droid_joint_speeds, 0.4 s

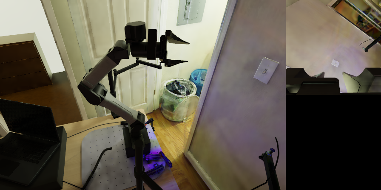R joints 163 42 87 -41 8 58, 196 -45 525, 91 -41 7, -17 -50 -85, 63. Camera -86 -562 771, 17 76 -62, 98 -22 0

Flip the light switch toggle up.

[0.27, 0.74, -0.02, 0.83, -0.40, 0.40, 0.16]
